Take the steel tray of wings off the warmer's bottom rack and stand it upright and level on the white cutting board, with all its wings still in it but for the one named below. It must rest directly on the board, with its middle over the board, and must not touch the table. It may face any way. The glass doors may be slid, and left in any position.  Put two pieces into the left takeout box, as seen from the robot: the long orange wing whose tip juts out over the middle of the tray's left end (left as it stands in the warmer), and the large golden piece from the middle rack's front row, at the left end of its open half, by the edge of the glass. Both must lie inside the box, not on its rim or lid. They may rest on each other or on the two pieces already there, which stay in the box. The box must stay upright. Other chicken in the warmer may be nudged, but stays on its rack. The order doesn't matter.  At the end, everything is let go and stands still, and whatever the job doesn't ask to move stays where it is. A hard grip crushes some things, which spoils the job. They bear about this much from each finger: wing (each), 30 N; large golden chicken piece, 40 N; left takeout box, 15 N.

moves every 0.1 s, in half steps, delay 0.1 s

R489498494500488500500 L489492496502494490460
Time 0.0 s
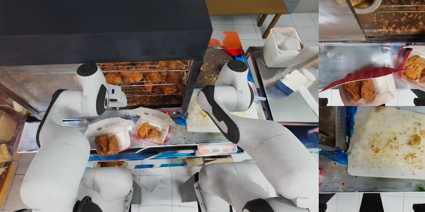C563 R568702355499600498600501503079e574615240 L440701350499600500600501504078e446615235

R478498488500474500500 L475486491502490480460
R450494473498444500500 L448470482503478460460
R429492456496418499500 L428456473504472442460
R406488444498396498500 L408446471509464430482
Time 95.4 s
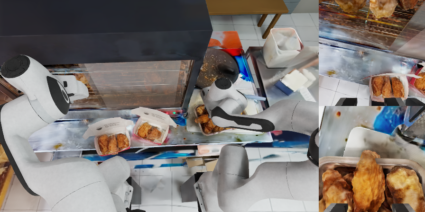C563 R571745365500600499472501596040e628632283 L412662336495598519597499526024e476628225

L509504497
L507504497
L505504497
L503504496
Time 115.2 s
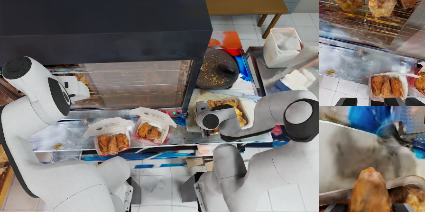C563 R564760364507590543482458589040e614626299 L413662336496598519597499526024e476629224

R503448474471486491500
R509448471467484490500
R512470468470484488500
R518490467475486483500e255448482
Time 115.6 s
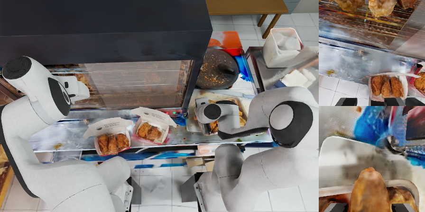C563 R561752363503595532479469593040e600617294 L413662336496598519597499526024e476629224

R522506467481490482500e297468485
R527488476485490491500e321476457
R533472477476488496500e354478419
R539460475464484497500e367480394
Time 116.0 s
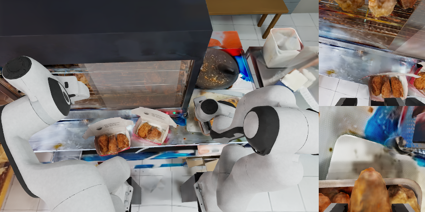C563 R562749361510596525474478594040e582611290 L413662336496598519597499526024e476629224

R544446471454478498500e372482379
R547444468450476495500e374486379
R545440464450476495500e375488382
R539446462458478498500e379492393
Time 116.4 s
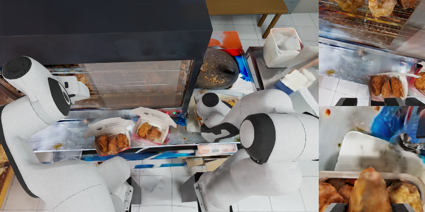C563 R564747361511598515471488595040e578610285 L413662336496598519597499526024e476629224

R533456461467480502500e386494410
R527468462473484501500e396498426
R525480464479486502500e406500444
R524490468484488501500e424502460
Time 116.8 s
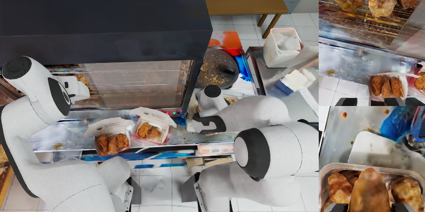C563 R566742360511599506466498594040e573609278 L413662336496598519597499526024e476629224

R523496472488490500500e444502472
R522500480492494499500
R519500485496496499500
R516500489
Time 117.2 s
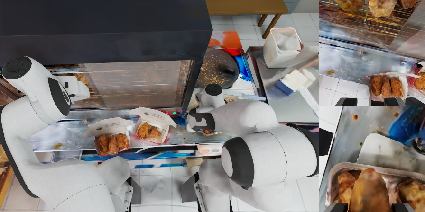C563 R566741358511599502464503593040e565609274 L413662336496598519597499526024e476629224

R516498489
R516498491
R514498492
R509498494
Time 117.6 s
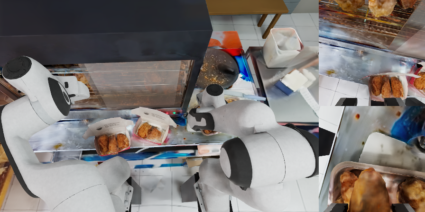C563 R568741357511599501464503593040e565609274 L413662336496598519597499526024e476629224

R505498497
hold
hold
hold
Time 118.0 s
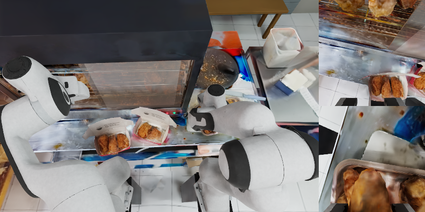C563 R569741356511599501462504593040e564609273 L413662336496598519597499526024e476629224

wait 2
R503486496496490499500
R507468493494482497500
R515430486493462493500
R522394482492446488500
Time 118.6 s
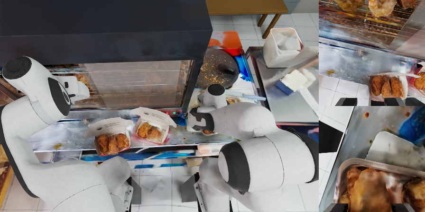C563 R569739355512599498457507590040e563609269 L413662336496598519597499526024e476629224

R514372478495438485500
R507364475497434481500
R480378474504444476500
R460396472509452473500
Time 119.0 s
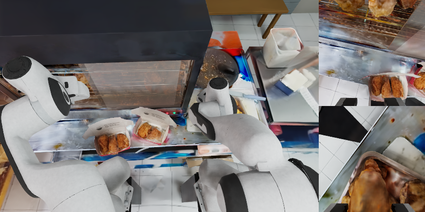C563 R571724352519598498433514573040e561612252 L413662336496598519597499526024e476629224

R433420476516466470500
R415440476520474467500
R396458479526486466500e518534432
R384470481533496465500e515524454
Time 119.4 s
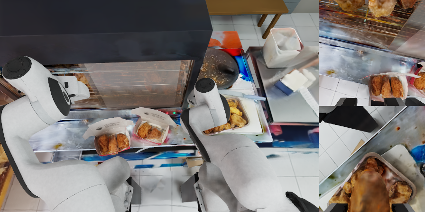C563 R561711349530595508423519560040e561619235 L413662336496598519597499526024e476629224

R369478484537502466500
R360482489539506466500
R353484492534506472500
R351486493531504477500
